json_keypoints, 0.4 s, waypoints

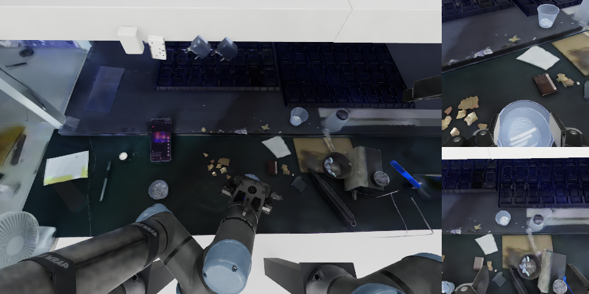R 376 -356 399, 46 1 -89, 2 -100 -1, 88. L 297 -74 88, 66 -27 -70, -38 -92 -1, 61. Camera 138 19 691, 42 -1 -91, 0 -100 1
{"right": {"points": [320.5, -357.6, 505.5, 374.9, -302.4, 399.2, 376.6, -409.9, 398.6]}, "left": {"points": [218.1, -41.5, 172.2, 281.6, -110.9, 87.4, 312.4, -36.3, 87.9]}}

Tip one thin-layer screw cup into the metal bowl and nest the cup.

{"left": {"points": [218.2, -41.5, 167.1, 287.5, -96.7, 82.4, 306.6, -50.5, 82.7]}}
